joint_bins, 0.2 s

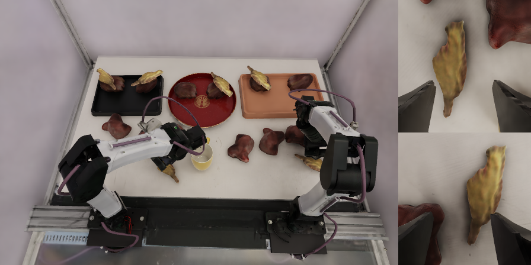R joints -3 92 60 -62 43 103, 255 -408 82, -10 -67 -74, -97 22 -7, 68. L joints -54 91 61 -63 -38 -101, 212 146 90, 44 42 -79, 73 -68 5, 66. Camera -179 12 939, 50 2 -87, 3 -100 -1

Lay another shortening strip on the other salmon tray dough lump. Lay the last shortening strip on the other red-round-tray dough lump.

126 129 126 128 126 133 198 127 131 127 128 129 122 196
